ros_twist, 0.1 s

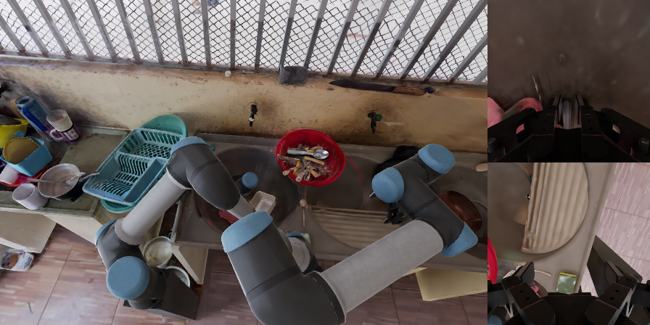R 267 -494 294, -2 3 -100, -97 -23 2, 85. L 517 2 -213, 16 21 -96, 45 -89 -12, 19. Camera -118 -49 1072, 56 2 -83, 8 -100 2

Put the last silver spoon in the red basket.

right_twist: {linear: {x: 0.000, y: 0.000, z: 0.000}, angular: {x: 0.00, y: 0.00, z: 0.00}}
right_gripper: {position: 0.085}
left_twist: {linear: {x: -0.011, y: -0.008, z: -0.003}, angular: {x: -0.05, y: 0.06, z: 0.03}}
left_gripper: {position: 0.019}
